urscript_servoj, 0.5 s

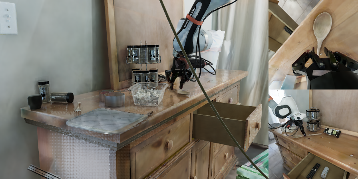R joints 17 17 -25 -133 1 165 21, 591 -103 315, 27 -14 -95, 45 89 -1, 46. Camera -231 906 547, 74 -65 -19, -66 -75 0
servoj([0.2915, 0.2981, -0.4355, -2.3146, 0.0145, 2.8745, 0.3634])
rq_move(122)

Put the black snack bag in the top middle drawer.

servoj([0.2006, 0.1754, -0.4334, -2.2416, 0.1505, 2.6876, 0.0002])
rq_move(124)
